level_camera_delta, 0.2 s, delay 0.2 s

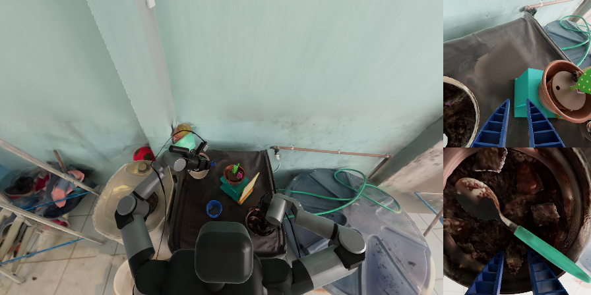R 262 1017 301, 3 100 1, 96 -3 28, 30. L -41 839 619, 66 64 40, 71 -35 -61, 21. Camera 1063, 1 75 66, 100 -1 0

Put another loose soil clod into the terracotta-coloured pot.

R500500500500500500479 L500500500500500500501
